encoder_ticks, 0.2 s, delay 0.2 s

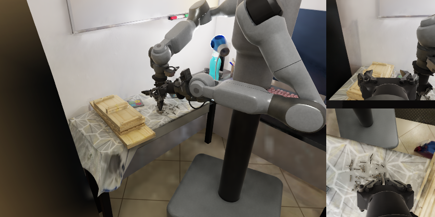R joints 13 80 -80 78 -14 6 -67, 422 63 25, 0 1 -100, 15 99 1, 9. L joints 98 -74 -33 -129 -12 18 2, 410 200 211, 94 -18 -29, -17 -98 3, 89. Camera -87 1044 682, 39 -77 -51, -89 -45 0
2190,2956,1143,2931,1887,2113,1290,9,3168,1204,1672,584,1910,2251,2074,89

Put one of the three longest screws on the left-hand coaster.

2179,2961,1137,2918,1880,2115,1299,8,3168,1204,1672,584,1910,2251,2074,89
